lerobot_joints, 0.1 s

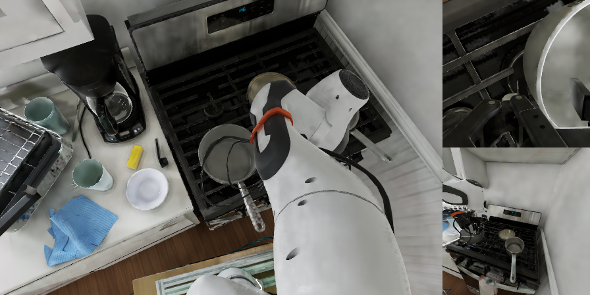R joints -37 -14 3 -144 19 123 -33, 369 -175 174, 5 29 -96, 19 94 29, 43. Camera 152 30 894, 33 -11 -94, -24 -97 2
{"j1.pos": -36.5, "j2.pos": -13.9, "j3.pos": 3.1, "j4.pos": -144.4, "j5.pos": 19.2, "j6.pos": 122.8, "j7.pos": -33.2, "grip.pos": 49}

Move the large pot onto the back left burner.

{"j1.pos": -35.4, "j2.pos": -9.1, "j3.pos": 4.3, "j4.pos": -146.6, "j5.pos": 21.1, "j6.pos": 130.5, "j7.pos": -34.3, "grip.pos": 48}
